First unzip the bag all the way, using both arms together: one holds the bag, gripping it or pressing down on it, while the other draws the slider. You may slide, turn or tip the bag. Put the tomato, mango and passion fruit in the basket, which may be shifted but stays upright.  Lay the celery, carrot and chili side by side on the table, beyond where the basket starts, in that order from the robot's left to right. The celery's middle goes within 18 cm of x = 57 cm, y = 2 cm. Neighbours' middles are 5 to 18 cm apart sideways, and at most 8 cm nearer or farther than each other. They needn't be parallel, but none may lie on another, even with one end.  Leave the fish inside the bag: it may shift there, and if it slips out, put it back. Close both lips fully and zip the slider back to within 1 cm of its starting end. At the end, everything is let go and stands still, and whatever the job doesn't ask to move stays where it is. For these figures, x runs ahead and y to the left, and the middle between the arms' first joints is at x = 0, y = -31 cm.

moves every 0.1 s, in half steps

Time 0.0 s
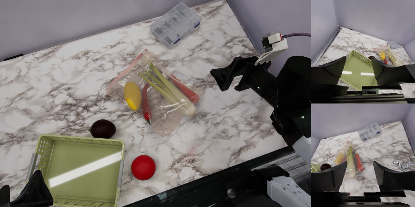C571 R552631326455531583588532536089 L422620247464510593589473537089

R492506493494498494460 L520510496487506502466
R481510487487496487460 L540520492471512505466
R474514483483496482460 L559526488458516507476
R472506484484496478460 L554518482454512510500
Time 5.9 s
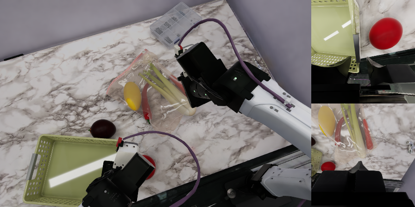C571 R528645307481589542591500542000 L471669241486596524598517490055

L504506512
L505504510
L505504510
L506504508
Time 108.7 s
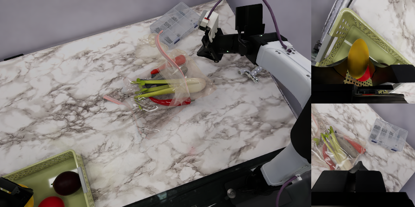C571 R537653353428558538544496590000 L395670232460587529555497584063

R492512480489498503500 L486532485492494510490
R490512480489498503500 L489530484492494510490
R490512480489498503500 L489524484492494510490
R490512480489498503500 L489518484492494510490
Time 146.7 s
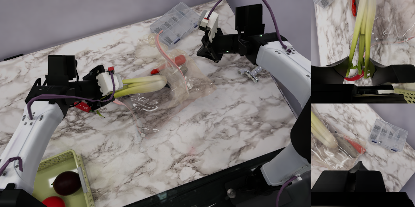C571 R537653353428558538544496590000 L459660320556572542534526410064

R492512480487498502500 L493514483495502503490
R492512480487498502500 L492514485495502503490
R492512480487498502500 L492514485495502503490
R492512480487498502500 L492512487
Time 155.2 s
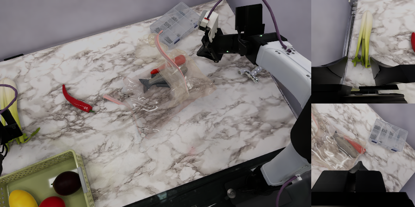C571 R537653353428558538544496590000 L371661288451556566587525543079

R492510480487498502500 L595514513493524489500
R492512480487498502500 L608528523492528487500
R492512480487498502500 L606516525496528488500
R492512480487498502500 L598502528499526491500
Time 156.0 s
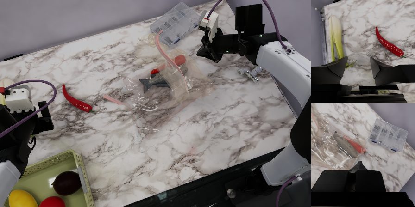C571 R537653353428558538544496590000 L397664298473561574596519519079

R492512480487498502500 L597494530503528492500
R492512480487498502500 L595492531503528492500
R492512480487498502500 L596492536503528491500
R492512480487498502500 L596492540503528491500
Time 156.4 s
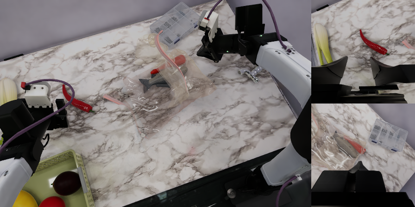C571 R537653353428558538544496590000 L413664303488561578599515504079

R492512480487498502500 L595492544505526491500
R492512480487498502500 L596494547503528492500
R492512480487498502500 L594498546503528492500
R492512480487498502500 L594496548503528492500
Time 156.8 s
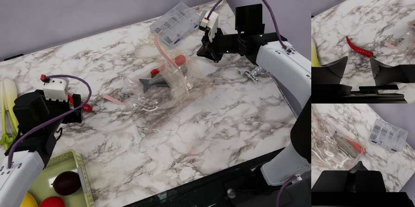C571 R537653353428558538544496590000 L426663309501560580599512490079

R492510480487498502500 L594496546503528491500
R492510480489498501500 L596498547503528491500
R492512480487498500500 L597498545503528491500
R492512480487498502500 L597500545503528492500
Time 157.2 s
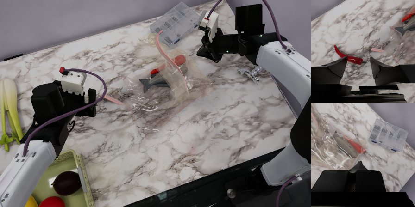C571 R537653353428558538544496590000 L439664316514559579597508477079

R492512480487498502500 L599498545503528491500
R492512480487498502500 L599496545505530491500
R492512480487498502500 L599498544503530491500
R492512480487498502500 L600500542503530492500
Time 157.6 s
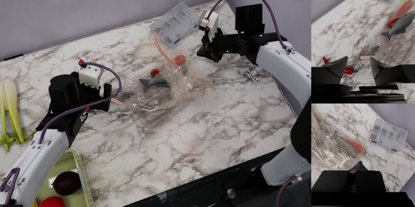C571 R537653353428558538544496590000 L453664322527557578593505464079

R492512480487498500500 L601500540503530492500
R492512480487498500500 L602504536503530492500
R492512480487498502500 L601510533503530492500
R492512480487498502500 L593512531500528494500
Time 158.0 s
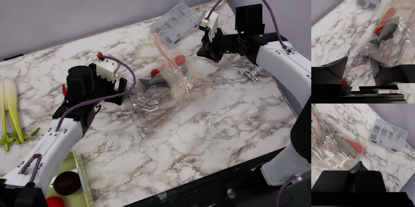C571 R537653353428558538544496590000 L467665328539555574588502452079

R492512480487498502500 L571508521500522494500
R492512480487498502500 L561504518501520496500
R492510480489498503500 L554504514501518496500
R492512480487498502500 L554506516501518498500
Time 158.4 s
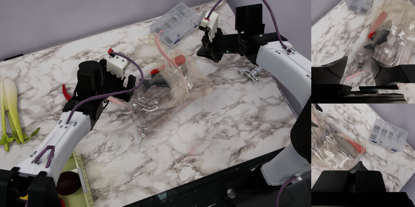C571 R537653353428558538544496590000 L474665332546553572584500446079

R492512480487498502500 L553510511501518498500
R492512480487498502500 L546510507500516500500
R492512480487498500500 L538508506500514500500
R492512480487498502500 L534504507500512500500
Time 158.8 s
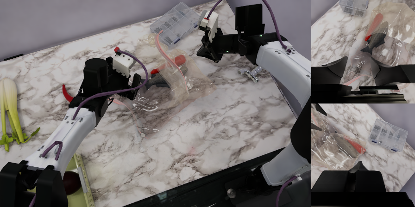C571 R537653353428558538544496590000 L478666334550552570582499442079

R492512480487498502500 L536504506500514500500
R492512480487498502500 L539506504500514500500
R492512480487498500500 L535508503500512500500
R492512480487498502500 L527508501500510500500
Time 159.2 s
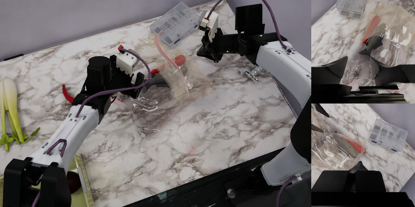C571 R537653353428558538544496590000 L481666335552551568580498440079

R492512480487498502500 L522506499499508502500
R492512480487498502500 L520506498499508502500
R492512480487498502500 L520506498499508502500
R492512480487498502500 L520506498499508502500
R492512480487498502500 L518506497499508502500
R492512480487498502500 L516506497499506502500
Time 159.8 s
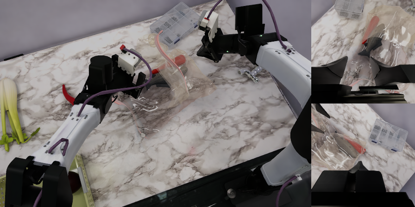C571 R537653353428558538544496590000 L483666335553551567579499438079

R492510480487498502500 L512506496
R492510480489498503500 L506506496
R492510480487498502500 L506506496
R492512480487498502500 L504506495
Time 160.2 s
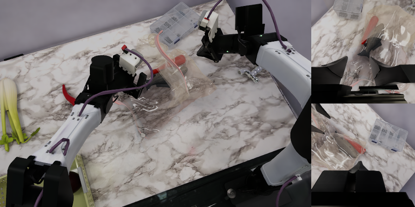C571 R537653353428558538544496590000 L484666335554551567578500437079

R492512480487498500500 L503506497
R492512480487498502500 L503506497
R492510480489498503500 L503506497
R492512480487498502500 L503504497
R492512480487498500500 L503504497
R492512480487498502500 L503504497
R492512480487498502500 L503504497
R492512480487498502500 L501504496
R492510480489498503500 L501504496
R492510480489498503500 L501504496
R492512480487498500500 L501504496
R492512480487498502500 L501504498
R492512480487498502500 L501504498
R492510480489498503500
R492512480487498502500
R492512480487498502500
R492510480489498503500
R492512480487498502500
R492512480487498502500 L499502497500500500460
R492512480487498502500 L499502497498500499460
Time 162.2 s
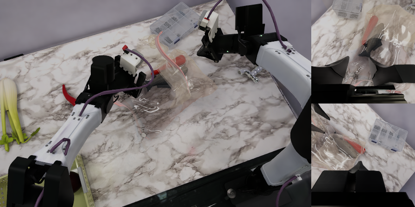C571 R537653353428558539544495590000 L484667335554552567578500437055

R492510479487498502500 L501502498500500500460
R490510478487498502500 L501500498501500498460
R490510478487498502500 L500498500501500498463
R490510480487498502500 L499496502503500499481
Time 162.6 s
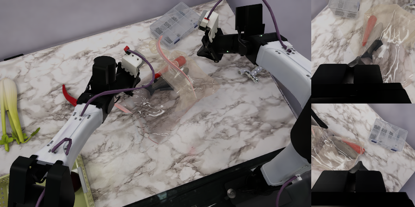C571 R537653353428558538544495590000 L486667334556552565577498436000

R490510480487498502500 L490496505
R490510480487498502500 L482494509504496501500
R490510480489498503500 L482492511504494501500
R490510480487498502500 L490494518506496502500
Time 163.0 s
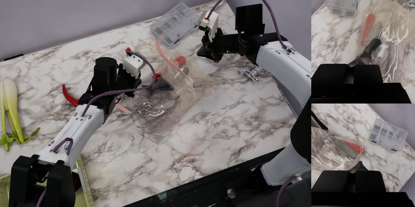C571 R537653353428558538544495590000 L486668333556553564576497435000

R490510480487498502500 L495502522506496502500
R490510480487498502500 L500510525506496502500
R490510480487498502500 L505514529506496502500
R490510480487498502500 L510508535508496501500
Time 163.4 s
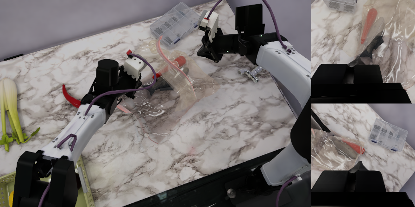C571 R537653353428558538544495590000 L486674333556555562576496436000

R490510480487498502500 L512498540510496501500
R490510480487498502500 L517490546513496500500
R490510480487498502500 L522490547513496500500
R490510480487498502500 L527496545513496500500
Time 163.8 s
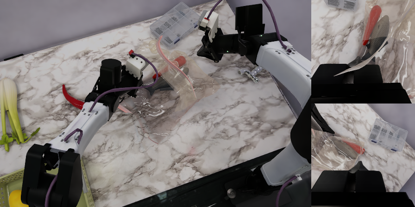C571 R537653353428558538544495590000 L487678337555555563577496436000

R490510480487498502500 L530500542513498500500
R490510480487498502500 L532502532511498499500
R490510480487498502500 L538506519508500501500
R490510478487496502500 L544508496
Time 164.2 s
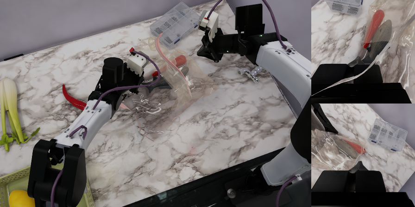C571 R537653353428558539544495590000 L488678341554552567579497438000

R490510478487498502500 L549508478
R490510478487498502500 L555508461
R490510478487498502500 L544504456
R490510478487498502500 L523482468
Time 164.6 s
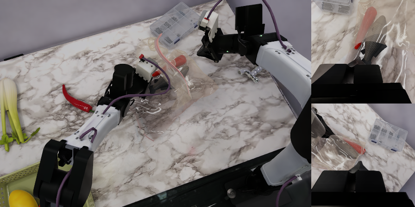C571 R537653353428558539544495590000 L495681337555551567577500437000

R492510480487498502500 L520476465
R492510480487498502500 L503464478497492501500
R492510480489498503500 L482452496497484501500
R492510480489498503500 L454436512499472502500
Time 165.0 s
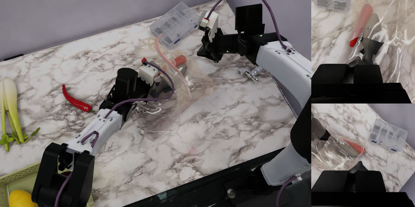C571 R537653353428558538544495590000 L496681333553553566579498438000

R492510480487498502500 L435422525502460501500
R492510480487498502500 L448424525506466500500
R492510480487498502500 L456428523508474501500
R492510480487498502500 L472442516508484501500
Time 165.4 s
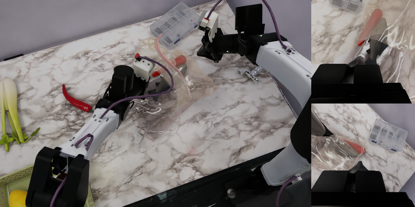C571 R537653353428558538544495590000 L492678335545554571585498448000

R492510480487498502500 L482452511506490500500
R492510480489498503500 L486452510506492500500
R492510480487498502500 L486450510508494501500
R492510480487498502500 L488452511509494499500
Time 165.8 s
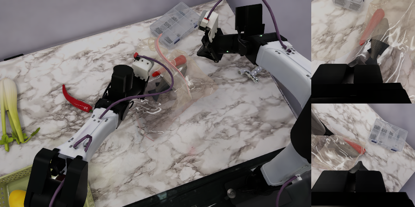C571 R537653353428558538544495590000 L490676335543554572587498450000

R492510480487498502500 L492458512509496499500
R492510480487498502500 L495478509
R492510480487498502500 L499498504
R490510480489498503500 L502508501
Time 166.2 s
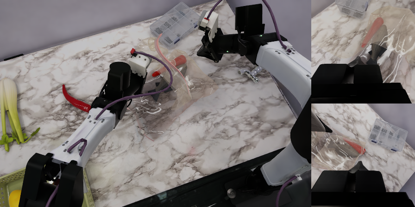C571 R537653353428558538544495590000 L489671336542552575588500452000

R492510480489498503500 L504508501
R492510480489498503500 L502506501
R492510480487498502500 L504506501
R492510480487498502500 L502506501
R492510480487498502500 L502506501
R490510480487498502500 L502506501
R492510480487498502500 L504506501
R492510480487498502500 L502506501
R492510480489498503500 L511514510505500497528
R492510480489498503500 L520522517508500494528
R492510480487498502500 L526530523513498494524
R492510480487498502500 L530540525513498492500
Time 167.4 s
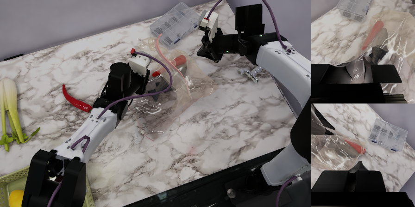C571 R537653353428558538544495590000 L490672339542547577588500452028

R492510480487498502500 L532536525513496492500
R492510480487498502500 L539530523516498490500
R492510480487498502500 L541520524516498490500
R492510480487498502500 L541514524516498490500
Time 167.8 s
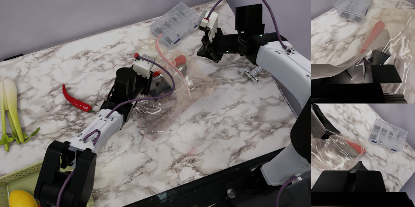C571 R537653353428558538544495590000 L494678342543541580588499453028

R492510480489498503500 L531504521513498494500
R490510480487498502500 L531496521513498494500
R492510480487498502500 L529490520512500496500
R492510480487498502500 L531492521512500496500
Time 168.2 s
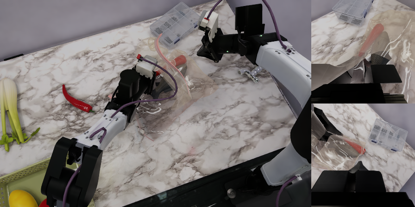C571 R537653353428558538544495590000 L497679344544537582588499453028

R492510480487498502500 L530498518509500497500
R492510480487498502500 L528502518508500496500
R492510480489498503500 L526502517508498496500
R492510480489498503500 L527500515508500496500
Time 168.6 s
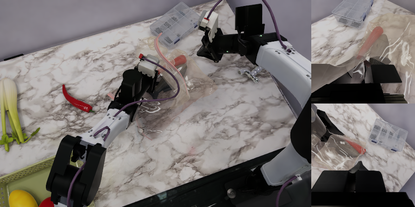C571 R537653353428558538544495590000 L499679346544534583589499454028

R492510480489498503500 L524500510505500497500
R492510480487498502500 L521498507
R492510480487498502500 L517496506
R492510480489498503500 L515496505
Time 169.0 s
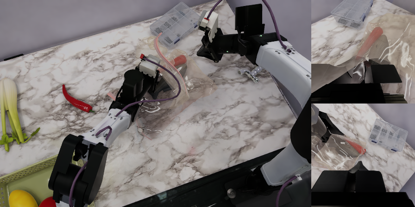C571 R537653353428558538544495590000 L500680346544533584589499454028

R492510480489498503500 L515496505
R492510480487498502500 L516496503
R492510480487498502500 L512496502
R492510480489498503500 L508496501
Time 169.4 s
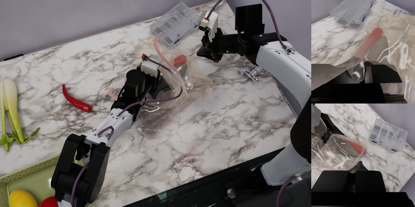C571 R537653353428558538544496590000 L501680347543532584589499455028

R492510480489498503500 L504494501
R492510480489498503500 L504494501
R492510480487498502500 L504494501
R492510480487498502500 L504494501
R492510480489498503500 L504494501
R492510480489498503500 L504494501
R492510480489498503500 L504494501
R492510480489498503500 L502494501
R492510480487498502500 L502494501
R492510480487498502500 L503494499
R492510480489498503500 L503496499502502501472
R492510480487498502500 L503496499502502501472
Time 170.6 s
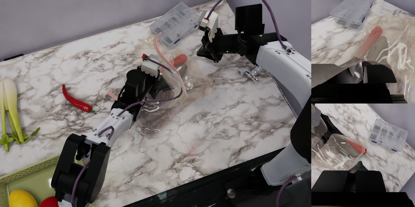C571 R537653353428558538544495590000 L502679347544531584589499454018

R492510480487498502500 L502496501502502501481
R492510480487498502500 L489502503499496502484
R492510480487498502500 L485508501497496503485
R492510480487498502500 L485508501497496503485
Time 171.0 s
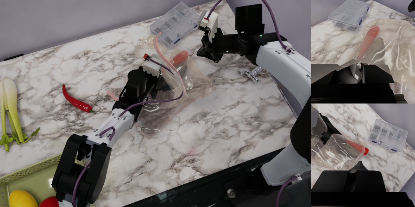C571 R537653353428558538544495590000 L503678347546530584588499452016

R492510480489498503500 L487508500
R492510480487498502500 L487508500
R492510480487498502500 L481506487497504503490
R492510480489498503500 L473504474494510504490
R492510480489498503500 L462504462492514504490
R492510480487498502500 L450500454492514506490
R492510480487498502500 L446490453492514504490
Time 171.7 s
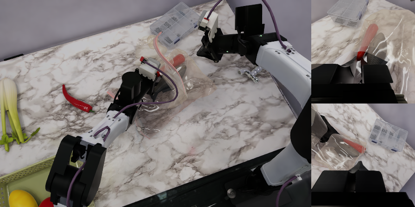C571 R537653353428558538544495590000 L498680343548533581586500449015

R492510480487498502500 L449488451493516502490
R492510480487498502500 L456488448493518502490
R492510480487498502500 L459488446494518500490
R492510480487498502500 L475486456496516499490
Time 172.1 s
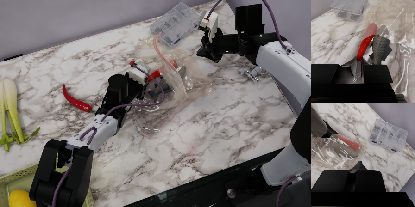C571 R537653353428558538544495590000 L490680338551536578583501445014

R492510480489498503500 L478486459496516499490
R492510480489498503500 L482486460496514499490
R492510480487498502500 L480488458496514499490
R492510480487498502500 L484488465496512499490
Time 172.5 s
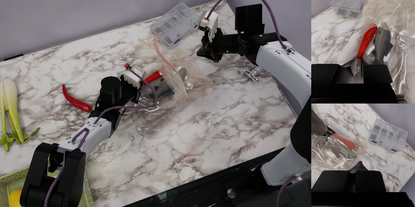C571 R537653353428558538544495590000 L487679334554537575581501442014

R492510480489498503500 L485488470496512499490
R492510480487498502500 L489490469494510498490
R492510480487498502500 L487494464494510498490
R492510480487498502500 L485494463492510497490
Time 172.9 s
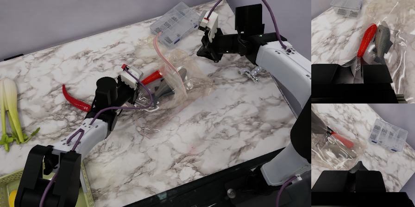C571 R537653353428558538544495590000 L485678333556537574580501440014

R492510480487498502500 L484494465492510497490
R492510480487498502500 L486494466492510497490
R492510480487498502500 L490496467494508498490
R492510480489498503500 L495496471494506498490
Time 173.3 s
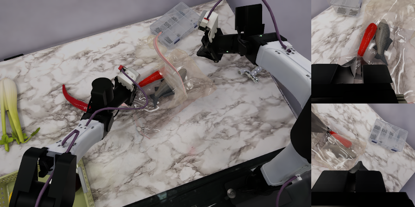C571 R537653353428558538544495590000 L483678332557538573579501438014

R494510481487498502500 L498498474494506498490
R492510480487498502500 L499496477494506498490
R492510480489498503500 L499496477495506496490
R492510480487498502500 L499496477495506496490
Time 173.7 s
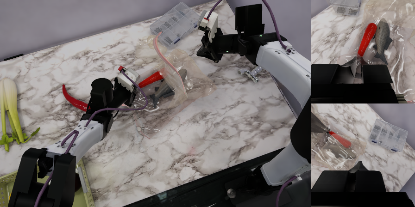C571 R537653353428558538544495590000 L483678330558539572578501437014

R492510480487498502500 L500496481495504496490
R492510480487498502500 L502498488
R492510480487498502500 L502502494
R492510480487498502500 L501504496
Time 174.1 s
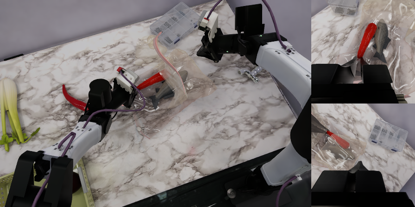C571 R537653353428558538544495590000 L483677329559539571577500436014

R492510480489498503500 L501506498
R494510481487498502500 L501504498
R492510480487498502500
R492510480489498503500
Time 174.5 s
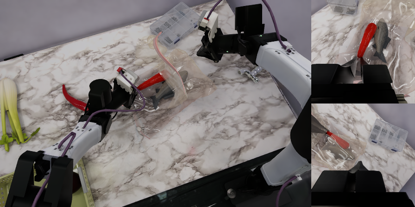C571 R537653353428558538544495590000 L483677328559539570577499436014

R492510480487498502500
R492510480487498502500
R492510480489498503500 L499502502500500500531
R492510480487498502500 L499500502500500500531
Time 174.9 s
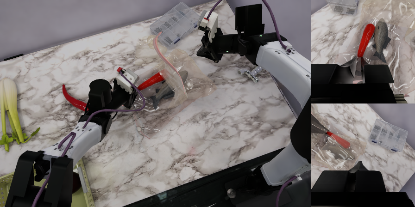C571 R537653353428558538544495590000 L483677328559539570577498436029

R494510481487498502500 L499502502499500502527
R492510480489498503500
R494510481489498503500
R492510480487498502500
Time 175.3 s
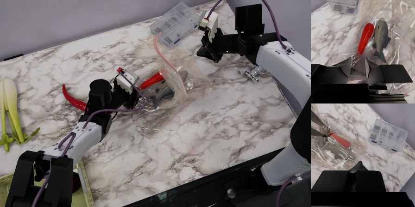C571 R537653353428558538544495590000 L483678328559540570577498436044

R492510480487498502500 L499498504
R492510480487498502500 L513496506503502503500
R492510480489498503500 L526496511506502506500
R492510480489498503500 L539496515508504509500
R492510480487498502500 L546494521509504511500
R492510480487498502500 L551498523510506514500
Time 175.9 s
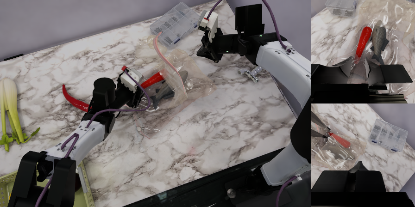C571 R537653353428558538544495590000 L486676329560539570576501435044

R492510480489498503500 L547508524508504515500
R492510480489498503500 L530524516503502511500
R492510480489498503500 L524536516501500511500
R492510480487498502500 L520540517499500510500
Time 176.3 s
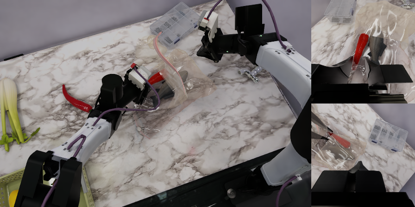C571 R537653353428558538544495590000 L492674332560538570574506433044

R492510480487498502500 L521536520499500508500
R492510480487498502500 L523530520500500506500
R494510481487498502500 L522530518
R492510480489498503500 L519530519
